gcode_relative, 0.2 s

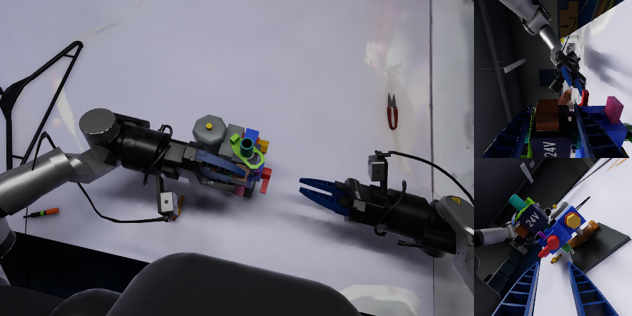R 345 -115 125, 8 100 4, 70 -3 -71, 39. L 320 22 187, -6 -100 0, 1 0 -100, 58. Camera 127 -17 776, 36 8 -93, 22 -98 0

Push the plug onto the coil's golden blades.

T1 G91 G1 X0.0 Y0.0 Z0.0 A0.0 B0.0 C0.0 S39.9
T2 G91 G1 X0.4 Y11.3 Z0.3 A0.0 B0.0 C0.0 S59.6
